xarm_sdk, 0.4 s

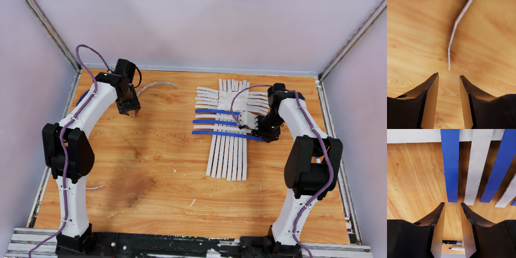R 391 -332 30, -6 14 -99, 99 -10 -8, 21. L 487 215 53, 30 13 -95, 36 -93 -1, 29. Camera 49 -48 855, 41 1 -91, 2 -100 0
right.set_servo_cartesian([391.3, -331.7, 29.7, -175.5, -7.9, 83.8])
right.set_gripper_position(206)
left.set_servo_cartesian([487.2, 215.5, 52.7, -179.2, -18.8, 21.1])
left.set_gripper_position(287)

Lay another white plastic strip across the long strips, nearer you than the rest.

right.set_servo_cartesian([389.7, -331.7, 40.3, -175.5, -7.9, 83.9])
right.set_gripper_position(201)
left.set_servo_cartesian([495.0, 219.5, 27.9, -179.2, -19.0, 20.9])
left.set_gripper_position(293)
